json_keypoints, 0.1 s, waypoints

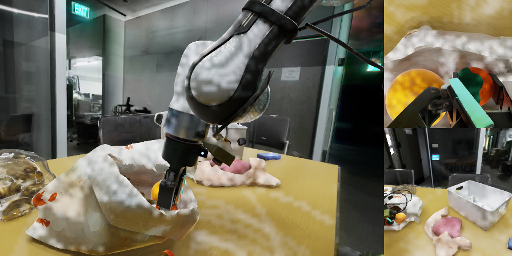R 397 207 30, 13 11 -99, -58 81 1, 41. Camera 84 473 267, 69 -71 -13, -71 -70 7
{"arm": {"points": [381.4, 193.6, 148.4, 415.1, 182.0, 29.8, 379.5, 231.5, 30.5]}}

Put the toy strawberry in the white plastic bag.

{"arm": {"points": [382.1, 194.2, 145.9, 403.3, 198.4, 27.4, 391.2, 215.5, 27.7]}}
